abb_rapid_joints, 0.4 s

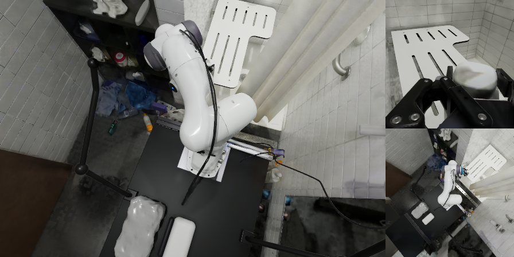R joints 49 78 -13 -98 -108 120 -2, 578 153 272, 87 -41 -27, -43 -90 1, 58. Camera -220 14 1390, 29 9 -95, 31 -95 0
MoveAbsJ [48.6,78.0,-13.3,-98.5,-108.0,119.8,-1.6], vmax, fine, tool0;
g_MoveTo 57.8;

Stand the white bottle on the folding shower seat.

MoveAbsJ [40.3,86.5,-23.1,-83.5,-132.5,128.8,7.0], vmax, fine, tool0;
g_MoveTo 18.0;
